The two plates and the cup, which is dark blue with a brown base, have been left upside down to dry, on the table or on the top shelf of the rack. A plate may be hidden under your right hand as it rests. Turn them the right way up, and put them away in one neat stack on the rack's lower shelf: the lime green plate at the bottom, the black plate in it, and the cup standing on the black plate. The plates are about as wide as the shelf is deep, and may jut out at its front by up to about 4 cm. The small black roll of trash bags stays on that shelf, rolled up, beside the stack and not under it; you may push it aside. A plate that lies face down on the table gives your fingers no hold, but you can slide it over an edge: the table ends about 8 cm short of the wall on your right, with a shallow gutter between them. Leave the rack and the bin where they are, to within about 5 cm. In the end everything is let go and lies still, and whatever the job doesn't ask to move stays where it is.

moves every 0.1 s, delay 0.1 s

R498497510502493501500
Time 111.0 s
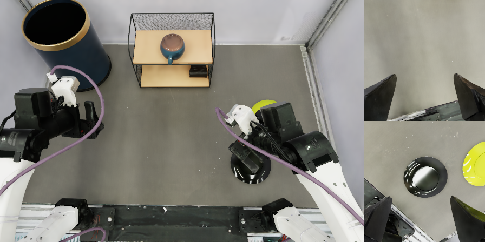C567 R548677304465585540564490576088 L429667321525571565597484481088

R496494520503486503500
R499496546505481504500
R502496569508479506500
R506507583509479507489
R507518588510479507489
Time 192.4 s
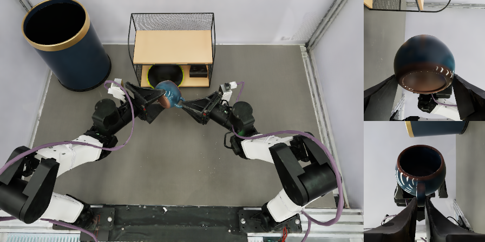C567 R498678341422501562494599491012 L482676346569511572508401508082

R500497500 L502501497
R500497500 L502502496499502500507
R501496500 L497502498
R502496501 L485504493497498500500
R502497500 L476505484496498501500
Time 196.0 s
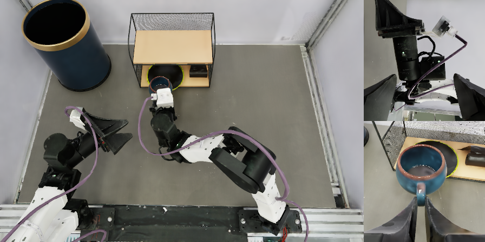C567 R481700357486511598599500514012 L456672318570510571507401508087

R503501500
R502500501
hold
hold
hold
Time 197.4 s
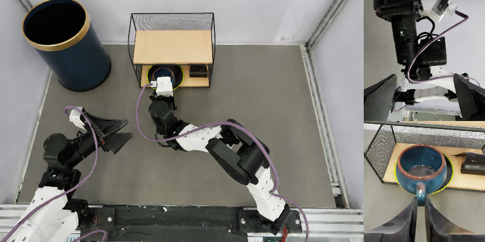C567 R482700370494512599600499506012 L456672318570510571507400507087

R492518541500503502490
R492522526
R491523515500500501490
R492517506
R491508503500498502490
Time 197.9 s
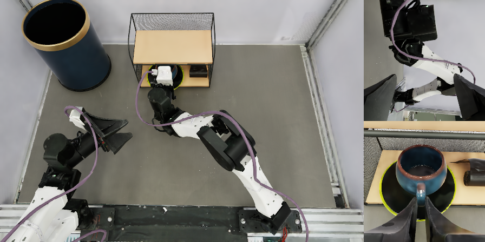C567 R483708383501512599600499499012 L456672318570510571507400507087

R493503501500497502490
R493503500500497501490
R493503500
R493503500500497501490
R493503499500497501523
R493503499500497501523
R493503499499498501520
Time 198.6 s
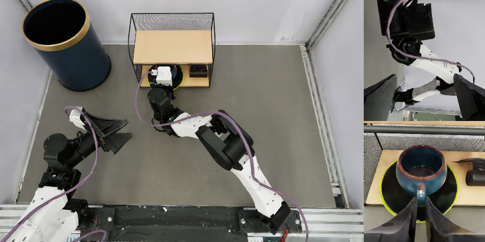C567 R482708384501511599600500499022 L456672318570510571507400507087

R496507498
R498511498497499499500
R501513497497499498500
R501513497497499498500
R502511497497500498500
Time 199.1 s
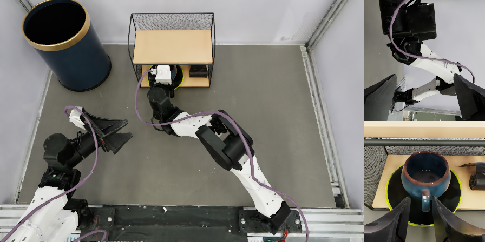C567 R481706385499509600600502501033 L456672318570510571507400507087

R502509497497500498500
R503507498
R502506498
R502504498
R501503498
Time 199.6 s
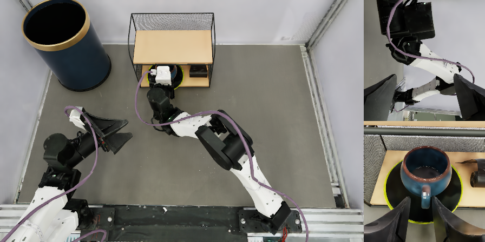C567 R481708384499512599600501501033 L456672318570510571507400507087

R502502499
R502502499
R501501500
hold
hold
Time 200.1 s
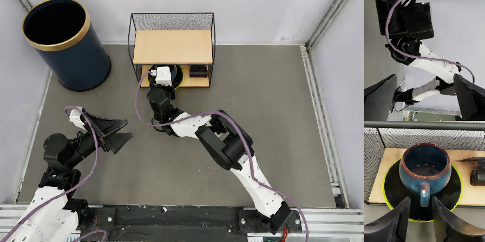C567 R481709384499512599600500501033 L456672318570510571507400507087

hold
R500497497501500501500
R499494494502500502500
R499491486503498503500
R498484481505496504500
R497479478507491506500
R495470479509487507500
R497481482507484505500
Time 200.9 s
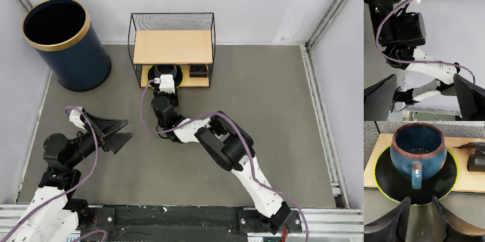C567 R484715379498514599600498503033 L456672318570510571507400507087

R498490488506484503500
R498492497506487503500
R497490504506490503500
R499486510506494503500
R500489511505497502500
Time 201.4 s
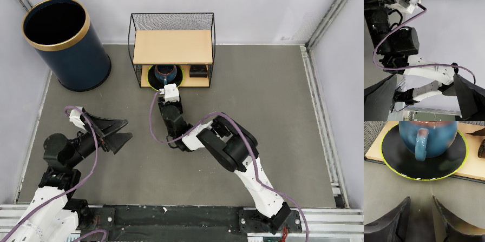C567 R485720372481516597598499520033 L456672318570510571507400507087

R499492511503498501500
R497493512503499500500
R495492515503499500500
R494490518503499500500
R494489516503499500500
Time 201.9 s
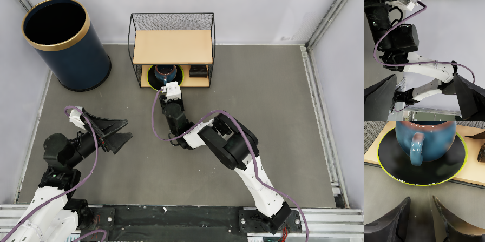C567 R486721375479516597598499521033 L456672318570510571507400507087

R495489515503500500500
R495491514
R495492514
R496491515
R496490515503500500500
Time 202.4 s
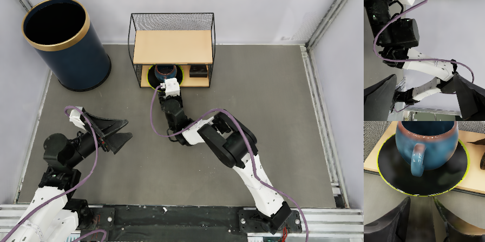C567 R485720378480515597598500521033 L456672318570510571507400507087

R496489514504500501500
R496486512504500501500
R497485511505500502500
R497484510505500502500
R496484510505500502500
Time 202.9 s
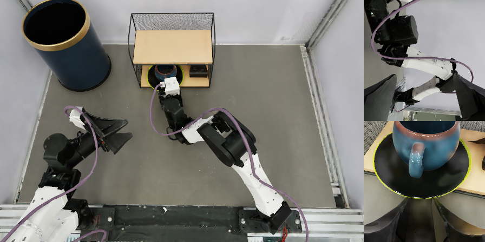C567 R485722379480516597598499521033 L456672318570510571507400507087

R496483510505500502500
R497484509505500502500
R497484508504500502500
R497485506504500502500
R497487504503499502500
R497489502503499502500
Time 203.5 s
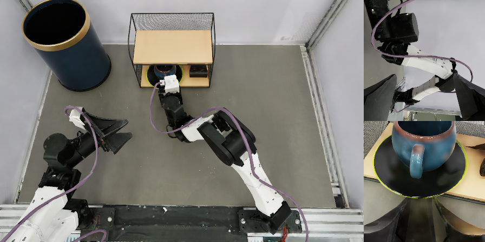C567 R485720382480515597598498520033 L456671318570510571507400507087

R498492500
R498492500
R498492500
R499493500
R499496499
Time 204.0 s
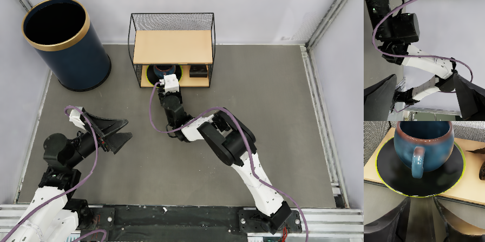C567 R484719382480512597598499520033 L456671318570510571507400507087

R500498499
hold
hold
R501501498
R501502498
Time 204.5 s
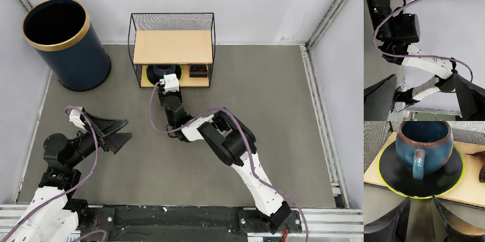C567 R484718382480511597598500520033 L456671318570510571507400507087

R501501498
R501502498
R501502498
R501502499
R501502499
R501502498
R501503498
R501504498
R501507498
R502508498
